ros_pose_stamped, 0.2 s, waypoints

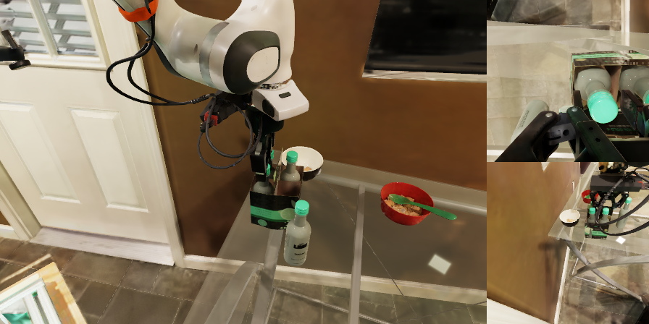R 527 46 157, -1 0 -100, 84 54 -1, 43. Camera 150 -310 585, 53 58 -62, 74 -68 -1
pose: {position: {x: 0.5267, y: 0.0456, z: 0.1574}, orientation: {x: -0.481, y: -0.877, z: 0.001, w: 0.004}}
gripper: {position: 0.0435}

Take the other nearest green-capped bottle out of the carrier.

pose: {position: {x: 0.5260, y: 0.0449, z: 0.1612}, orientation: {x: -0.482, y: -0.876, z: 0.001, w: 0.002}}
gripper: {position: 0.0439}
